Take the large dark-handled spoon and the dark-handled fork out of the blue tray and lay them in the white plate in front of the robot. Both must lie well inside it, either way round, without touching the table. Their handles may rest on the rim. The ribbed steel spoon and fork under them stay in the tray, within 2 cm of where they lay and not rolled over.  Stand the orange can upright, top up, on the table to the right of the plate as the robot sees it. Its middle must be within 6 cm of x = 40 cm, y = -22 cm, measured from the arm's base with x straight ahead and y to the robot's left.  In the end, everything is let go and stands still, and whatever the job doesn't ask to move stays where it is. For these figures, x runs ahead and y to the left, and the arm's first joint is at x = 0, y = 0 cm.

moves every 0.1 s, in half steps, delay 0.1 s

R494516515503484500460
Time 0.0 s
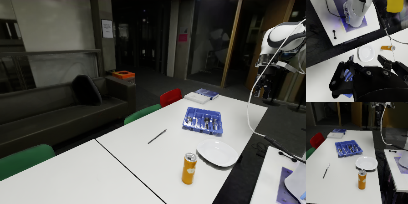C524 R644573429488594469413475458086e694490339

R488530530506470501460
R483546544508456501460
R481554553510450500460
R482558558510448500460
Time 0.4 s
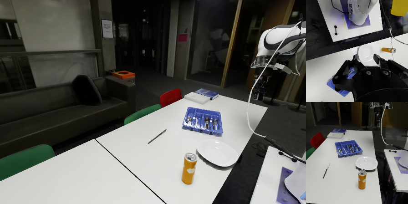C524 R642576432491595471420475446057e693489343

R483556559511446501460
R485554558511446501460
R486550560511446501470
R484550561511446501480
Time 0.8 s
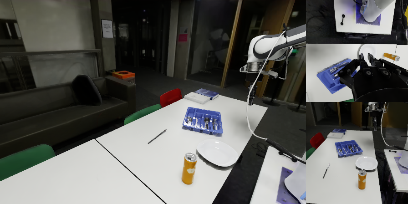C524 R639585439497597474437479426017e689487351

R483548562511446501491
R484548564511446501500
R484548564511446501500
R484548566510444500500
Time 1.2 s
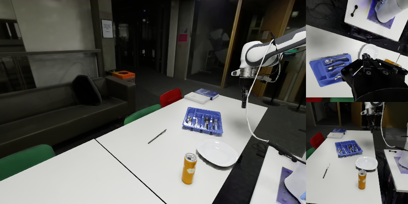C524 R636593446502598480459483411002e684485358

R484546566510444500498
R482546568510446500498
R480546569511446501498
R480546569513446500498
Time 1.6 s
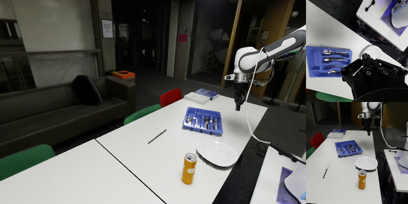C524 R633600452505599485481486403002e679485364

R483548569513444500498
R482548568513444500498
R482548568512446499498
R482546568512446499498
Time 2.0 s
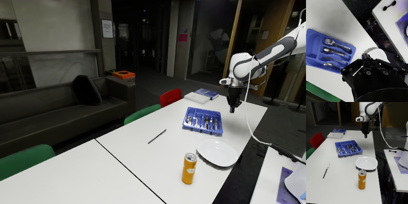C524 R629609460507600494511493401002e671485370

R480546569512446499498
R479546570513444500498
R479548570511446501498
R478548569511446501498
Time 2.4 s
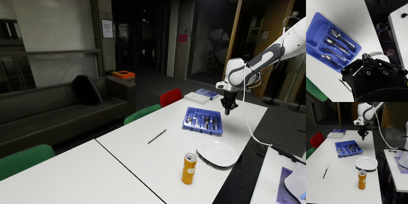C524 R626616468508600502537499407002e663486376

R476548567511446501498
R475550568511446501498
R474550567511448501498
R472550568511448501498
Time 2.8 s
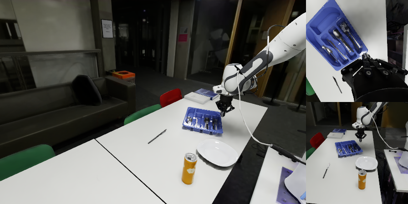C524 R623623475506599509560504420002e656489382

R472550568511448501498
R474548567510450503498
R477544561510456503498
R482536555510462503498
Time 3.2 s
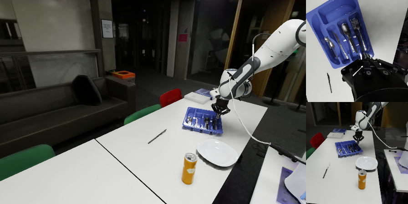C524 R620631482502599515578508438002e648493388

R485522542507474502498
R486516537505478503498
R485510532505480503498
R486510531505482503498
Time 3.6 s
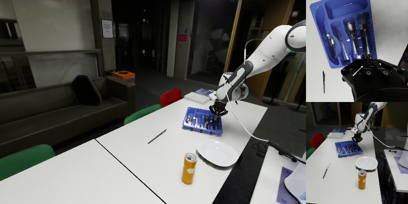C524 R618635486500598517586509450002e645496393

R488510530505484503498
R488512530504484502498
R488512530504484502498
R487510528505486503498
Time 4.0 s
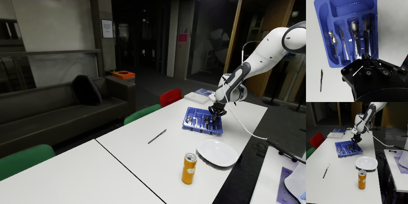C524 R617637489498598519590510458002e645497395

R489506524504490505498
R492502519502494503498
R494498518
R492496516
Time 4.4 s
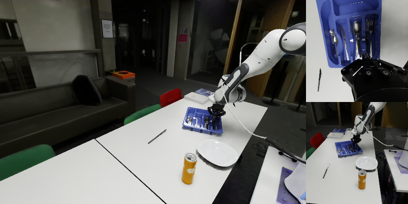C524 R617639490497598520592510462002e644498397

R494496515
R496498514
R499500508
R499500506
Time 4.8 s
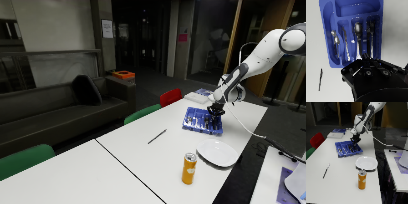C524 R616638492496598520592512463002e644499398

hold
hold
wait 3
R515524509
R527546522
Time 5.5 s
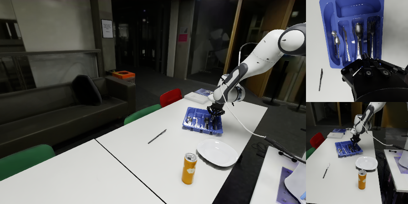C524 R616638492496598520592512463002e644499398

R527546522
R532558528500498500498
R528558529
R522554528
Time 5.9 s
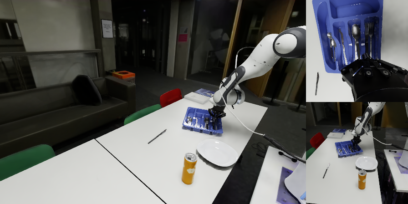C524 R620645495495598520592512463002e644502404

R517552525
R509546518e512530541
R503540513e513526536
R502532509
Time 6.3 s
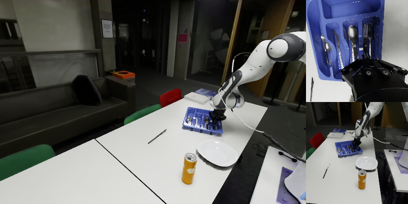C524 R623653497495598520592512463002e645507410

R503526508
R499516506
R498516504
R497516502
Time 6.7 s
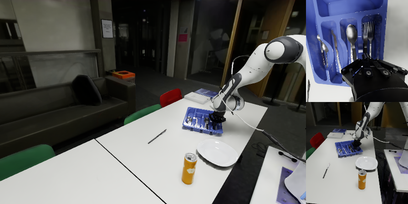C524 R624657498495598520592513464002e646510413

R497518502
R498518501
R500514503e510508513
R500508503e510506510
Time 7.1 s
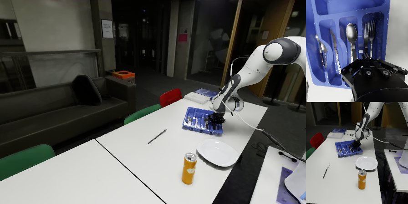C524 R624658498494598520592513464002e646511415

R500508500
R502508499
R500508497
R500508497
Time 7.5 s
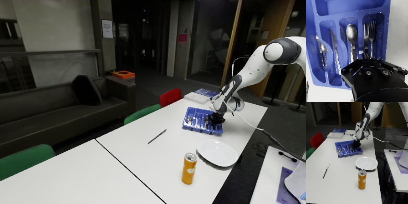C524 R624658499494598521592513464002e647511415

R500508497
R500508497
R500508497
R500508497
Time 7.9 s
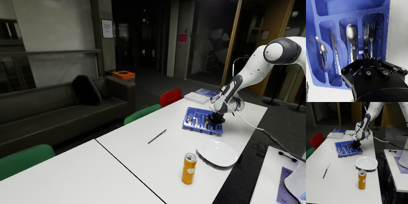C524 R624658499495598521592513463002e647511415

R500508497
R500508497
R500508497
R500508497499498498534
R502508496499498498534
R503508495499498498531
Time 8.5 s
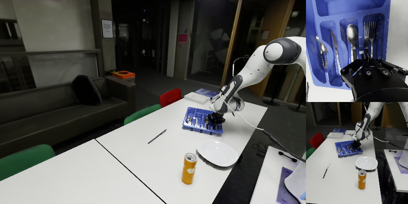C524 R623658499495598521592513464011e647511415

R511510491499500498521
R515510490496500498512
R516510488
R514510489
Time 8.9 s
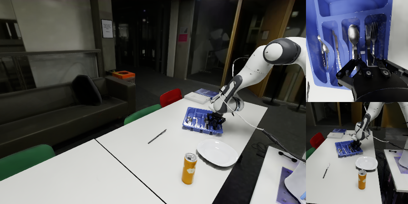C524 R623658500494597522592513464037e647511415

R513510487
R513484487
R516460488
R514460486
R514460486
R514462489
R513464490
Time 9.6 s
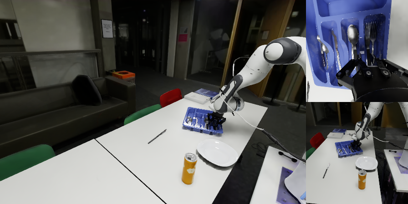C524 R623658499495598521592513464037e647511415

R511464491
R511464491
R505468493
R501478494
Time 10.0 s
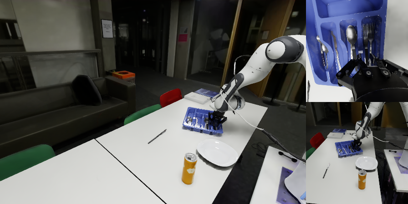C524 R625655499495598519592512463037e648509414

R498488497
hold
R496506501
R497508502
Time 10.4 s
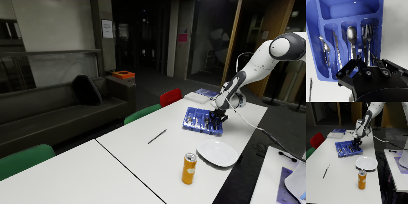C524 R625652498495598519592512463037e649507411

R497508505
R498506507
R501506507
R501506507
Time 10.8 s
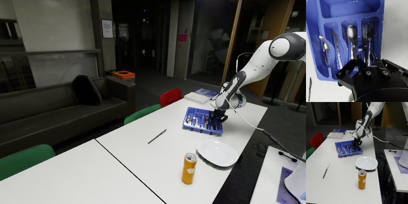C524 R625653497495598519593512464037e649507411

R499506508
R498506507
R496504508
R496502508
R496500508
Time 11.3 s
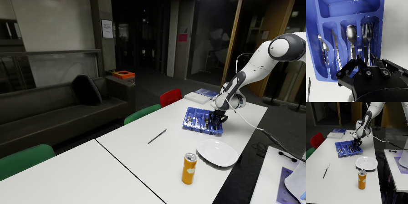C524 R625653497496598519593511464037e649507412

R497500505
hold
hold
hold
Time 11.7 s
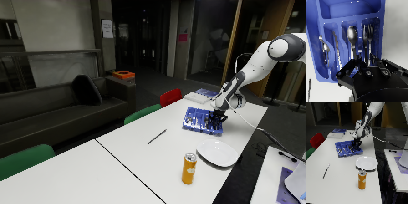C524 R625653498495598520593512464037e648508412

hold
R500504490499500496481
R500508484498500491481
R501510479497502487485
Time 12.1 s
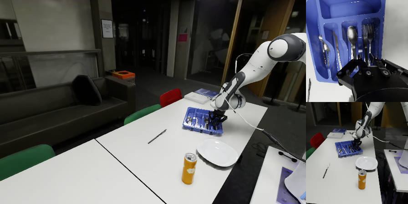C524 R625654498496598520593511465028e647508412

R501512476496502485495
R503512472496502485500
R508512471494504487500
R512510473494504487500
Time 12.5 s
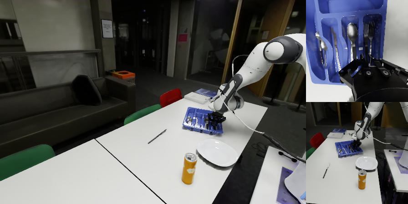C524 R623655496501598520594506465018e642509410

R513506477494504489500
R514502482495504491500
R512500486495504494500
R513498487496504495500
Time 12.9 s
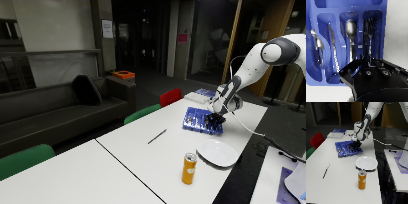C524 R624657495505598519594502465018e639509409

R511498489
R511498489
R510498490
R504496492
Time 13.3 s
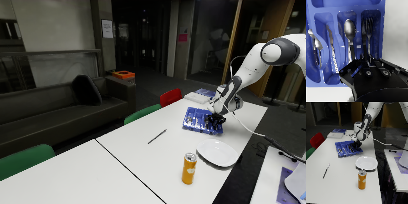C524 R625657494507598518593500464018e639509409

R502496493
R499494496
R499494496
R499494496
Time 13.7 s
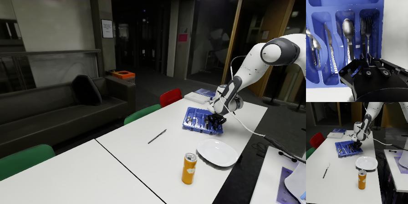C524 R625657494508598518593499463018e639509409

R500494497
R502496496
R500498497
hold
hold
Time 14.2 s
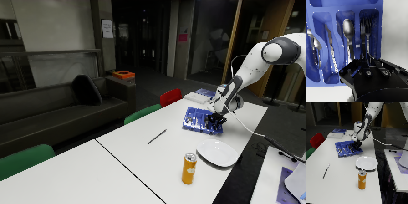C524 R625656493507598517593500463018e639509409

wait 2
R500506500
R501512502
R501518502
R501524502
R501526504
R499524506
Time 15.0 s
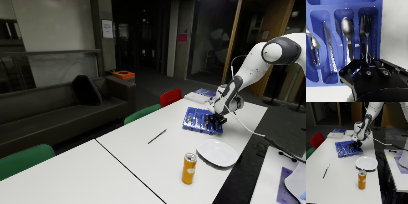C524 R626657492508598517593499463018e639509409

R499520508
R496518511
R496516511
R496516511
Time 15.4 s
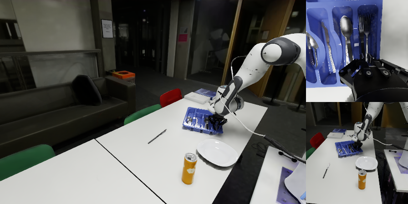C524 R626658492508598516593498463018e639509409

R496514511
R496514508
R498514507
R497512505
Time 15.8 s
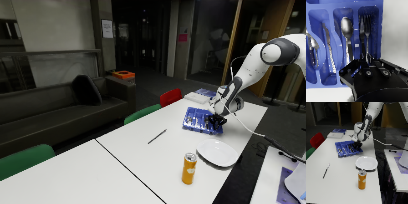C524 R626658493507598518593500463018e639510409

R498512504
R497512502
R497512502
R496512501
R496512501
R496512501
R496512501
R496512501
R496512501
R496512501
R496512501498498501482
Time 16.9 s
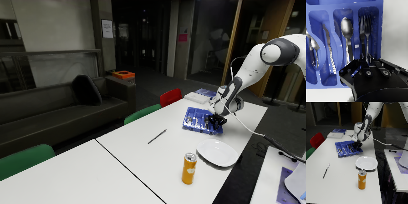C524 R626658493507598518593500463018e639510410

R496512501498498501482
R500512500497498500487
R503510495
R502510496
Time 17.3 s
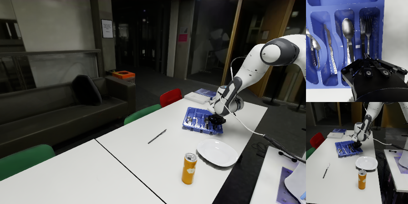C524 R625658494506598518593501463000e639510410

R502510496
R502510496
R502510496
R502510496
R502510496
R502510496
R502510496
R502510496
R502510496
R502510496
R502510496
R502510496
R502510496
R502510496
R502510496
R502510496
R502510496
R502510496
R502510496
R502494496
R502480496
R497476510501498507500
R495472519501498514500
R493472521501498514500
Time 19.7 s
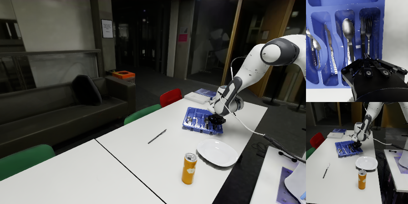C524 R625658494505598519593502463000e640510411

R496478521503498513500
R496484518503498513500
R491490515501498512500
R491494512502498509500
